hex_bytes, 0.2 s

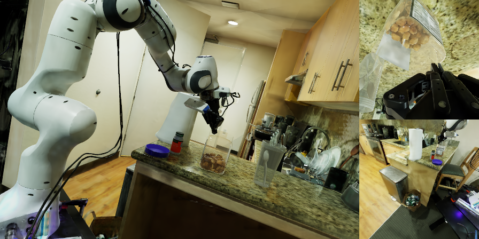R 216 188 1074, 42 86 27, -53 0 85, 4. Camera 351, 4 16 99, 97 -26 0

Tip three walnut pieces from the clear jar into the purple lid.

81B8006AB7DB8668D5FFF
